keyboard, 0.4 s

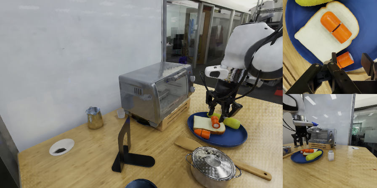R 302 326 481, -7 100 6, 41 9 -91, 48. Camera 422, -1 41 91, 100 3 0

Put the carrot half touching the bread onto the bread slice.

> a21 r7 s13 k3 e33 l1
